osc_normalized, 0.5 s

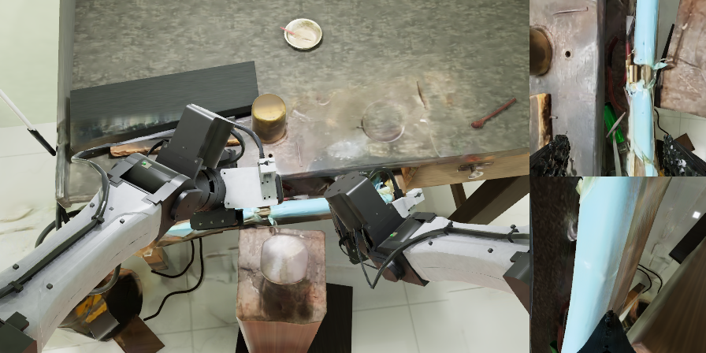R 322 -126 -20, 54 10 -84, -81 -23 -54, 0. L 344 53 88, 32 -34 -88, -94 -1 -34, 59. Camera 25 30 836, 41 -3 -91, -11 -99 -1

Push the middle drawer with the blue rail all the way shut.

[0.038, 0.056, -0.040, 0.002, 0.003, -0.002, 0.99, 0.000, 0.000, 0.000, 0.000, 0.000, 0.000, -0.27]
